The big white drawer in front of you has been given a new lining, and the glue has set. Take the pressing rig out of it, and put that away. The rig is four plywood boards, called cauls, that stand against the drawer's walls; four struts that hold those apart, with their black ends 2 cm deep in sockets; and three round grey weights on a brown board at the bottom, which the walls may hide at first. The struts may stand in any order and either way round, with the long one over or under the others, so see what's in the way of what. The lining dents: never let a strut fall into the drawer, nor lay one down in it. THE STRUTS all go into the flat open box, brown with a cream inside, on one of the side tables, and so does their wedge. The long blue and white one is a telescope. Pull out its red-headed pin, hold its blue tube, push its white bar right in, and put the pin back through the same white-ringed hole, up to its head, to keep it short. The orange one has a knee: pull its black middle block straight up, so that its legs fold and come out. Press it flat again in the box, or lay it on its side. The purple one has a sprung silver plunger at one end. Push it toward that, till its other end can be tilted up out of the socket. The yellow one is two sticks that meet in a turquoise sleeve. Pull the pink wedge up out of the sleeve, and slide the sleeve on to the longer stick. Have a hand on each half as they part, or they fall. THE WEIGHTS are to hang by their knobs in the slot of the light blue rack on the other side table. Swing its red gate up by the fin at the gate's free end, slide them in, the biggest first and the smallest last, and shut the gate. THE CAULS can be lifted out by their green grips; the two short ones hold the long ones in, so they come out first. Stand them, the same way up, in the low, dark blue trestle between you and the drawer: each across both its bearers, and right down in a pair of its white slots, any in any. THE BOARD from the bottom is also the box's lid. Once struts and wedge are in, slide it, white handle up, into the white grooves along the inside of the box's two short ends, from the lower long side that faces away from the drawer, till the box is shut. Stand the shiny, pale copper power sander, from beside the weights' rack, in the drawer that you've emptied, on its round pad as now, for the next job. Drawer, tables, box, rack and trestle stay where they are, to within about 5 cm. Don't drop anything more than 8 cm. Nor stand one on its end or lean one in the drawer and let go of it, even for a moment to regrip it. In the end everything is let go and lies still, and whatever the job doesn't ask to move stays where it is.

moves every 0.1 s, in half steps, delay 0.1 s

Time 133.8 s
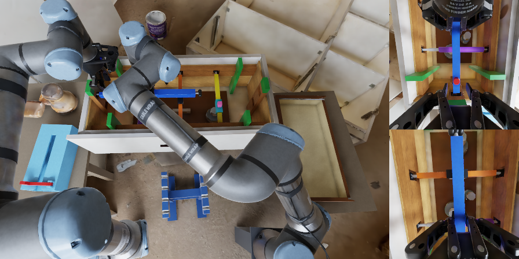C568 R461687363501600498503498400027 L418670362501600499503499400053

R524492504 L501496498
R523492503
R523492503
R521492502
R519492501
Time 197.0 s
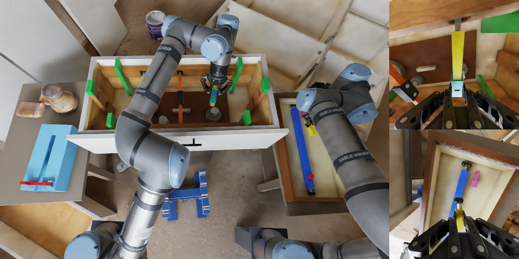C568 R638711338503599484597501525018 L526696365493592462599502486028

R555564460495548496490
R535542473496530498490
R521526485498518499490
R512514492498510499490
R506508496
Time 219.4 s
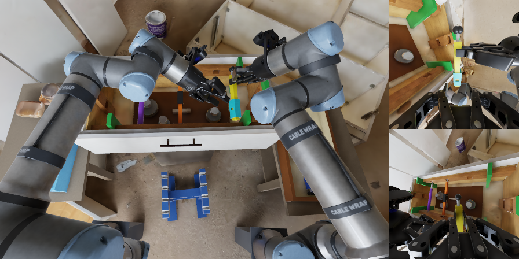C568 R541652354452585522588545516018 L529650334578558476554418479052

R693530437498510473490
R734540400494512467490
R759548365489512463490
R723542380491510468490
R695538384490510472490
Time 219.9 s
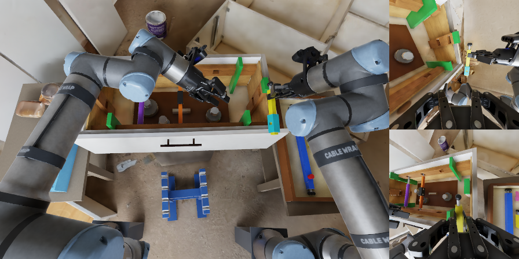C568 R573657344467591523594532511018 L529650334578558476554418479052

R627524418492506482490
R578516448496504490490
R543508470498502495490
R521504485
R510502491
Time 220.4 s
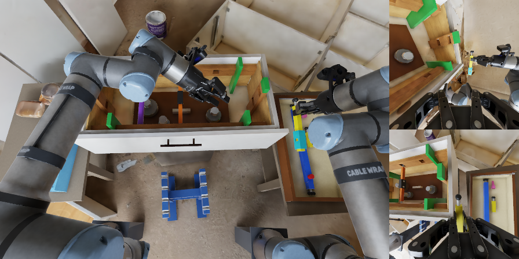C568 R596661330478595520598521506018 L529650334578558476554418479052

R506500496
hold
hold
hold
hold
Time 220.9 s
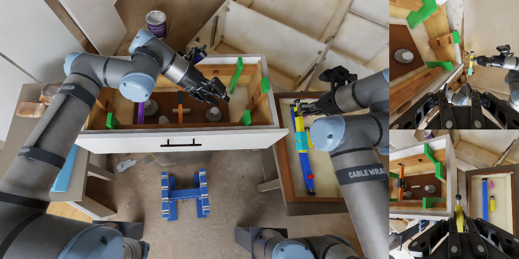C568 R598662329479596520598521506018 L529650334578558476554418479052

hold
R522528500497500497490
R584600490492502488490
R668698461486506477490
R657684461487506479490
R712748412479506472490
R662692422482504480490
R690730371475504477490
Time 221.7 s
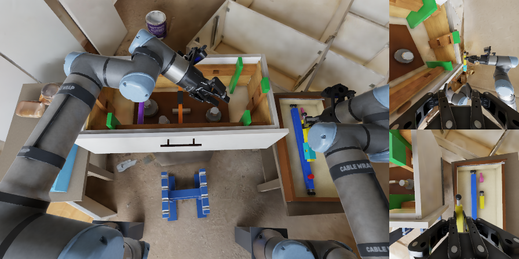C568 R618685324488598515599511502018 L529650334578558476554418479052

R641674394481502483490
R647688360476502484490
R605636392483502489490
R589620396484502491490
R557580426490502494490
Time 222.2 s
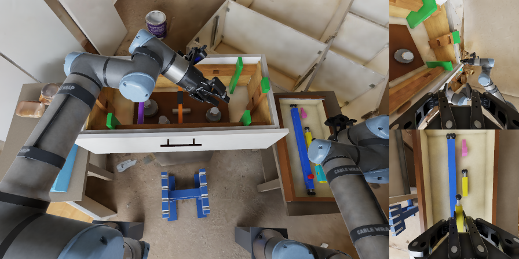C568 R640713307498600504600502500018 L529650334578558476554418479052

R535550452493500495490
R520528473
R510514487
R505508493
R502504496
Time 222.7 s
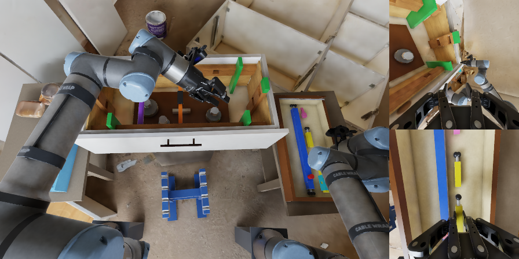C568 R646720300500600501600500500018 L529650334578558476554418479052

hold
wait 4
R499512502
R499524502
R499534502
R499542502
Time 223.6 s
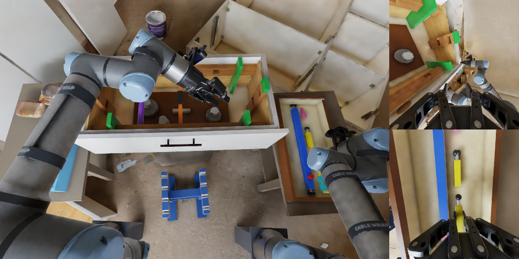C568 R646722299501600500600499500018 L529650334578558476554418479052

R499540502
R498534499
R498528499
R498524499
R498520499
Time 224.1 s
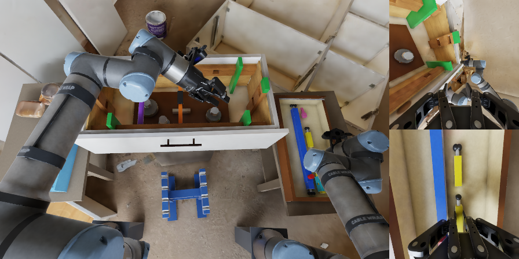C568 R646727299501600500600499500018 L529650334578558476554418479052

R499514502500502500514
R499510502500502500509
R499506502500500500509
R499502502500500500509
R498502499
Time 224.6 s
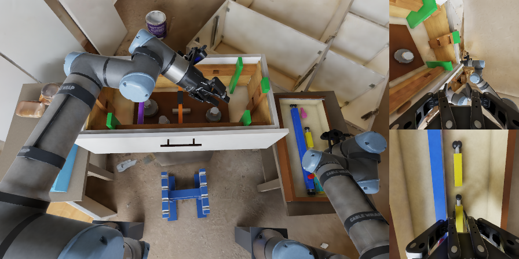C568 R646729300501600501600499499025 L529650334578558476554418479052

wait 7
R502486501
R502474501
R500464500
R501456503
R502452501500500500525
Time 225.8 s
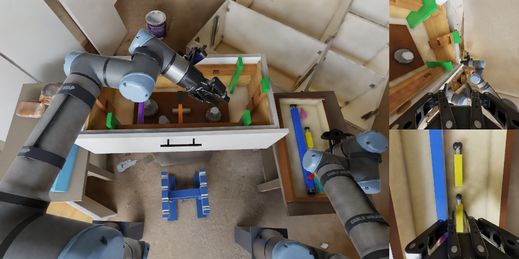C568 R646727299501600500600499500027 L529650334578558476554418479052

R502450501500500500525
R500450500500500500525
R500460500500500500525
R500472500500500500510
R502484501
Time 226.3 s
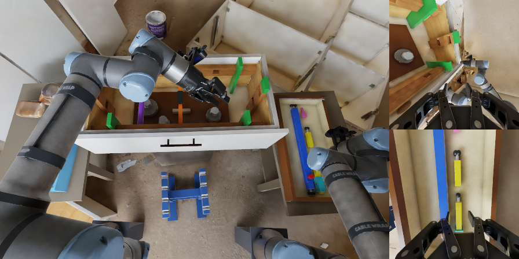C568 R646721299501600500600499500052 L529650334578558476554418479052

R502492501
R501496503
hold
hold
hold
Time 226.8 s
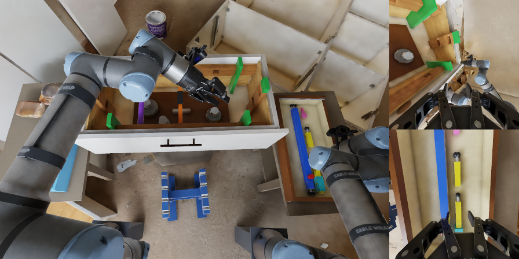C568 R646719300501600500600499500052 L529650334578558476554418479052

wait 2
L485504509503498503500
L442514536511494509500
L375530576524486521500
L289544616535476536500
L313540602530480532500
L244546621538472544500
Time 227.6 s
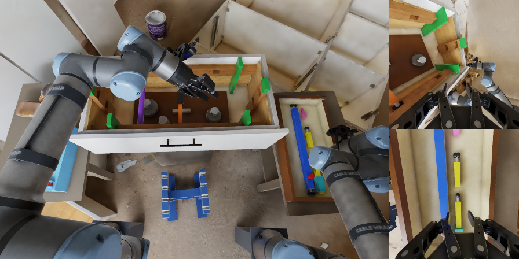C568 R646719300501600500600499500052 L520652339576563482559423477052

L301534589527478533500
L226538603535470547500
L284528577526476537500
L201530584531468552500
L265522561522474541500
